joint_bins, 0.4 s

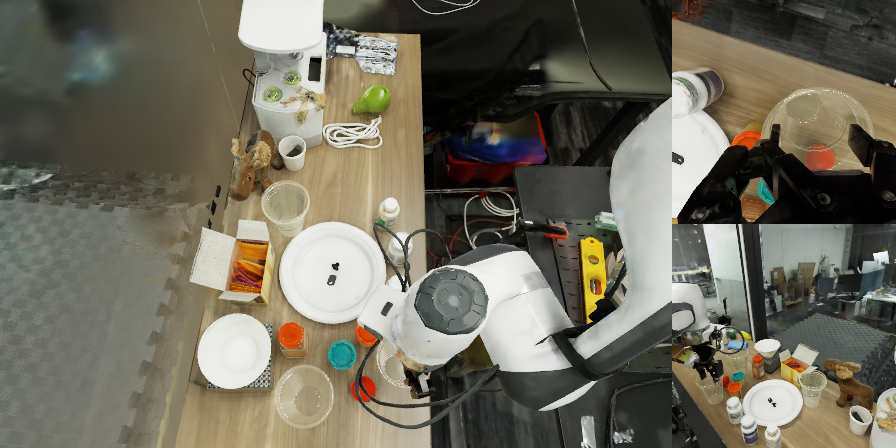R joints 21 23 1 -136 -2 159 6, 465 187 98, -1 0 -100, -28 96 0, 61. Camera 571 318 854, 3 -45 -89, -100 -7 0

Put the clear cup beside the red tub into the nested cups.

125 131 130 128 123 131 104 192
